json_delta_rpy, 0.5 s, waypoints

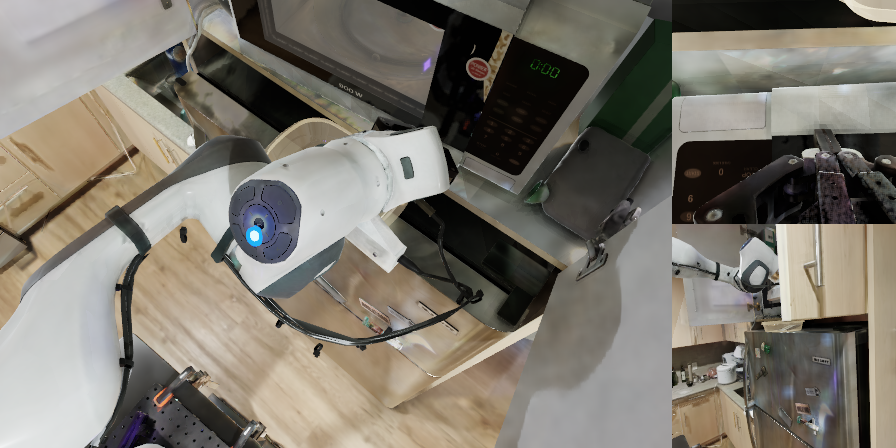R 682 -187 68, 85 -11 -52, 14 99 1, 0. Camera 297 -289 547, 37 26 -89, 58 -82 0

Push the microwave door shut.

{"arm": {"position": {"x": -59.8, "y": 6.7, "z": 10.0}, "rotation": {"roll": -0.9, "pitch": -0.9, "yaw": -0.4}, "grip": 0.70}}
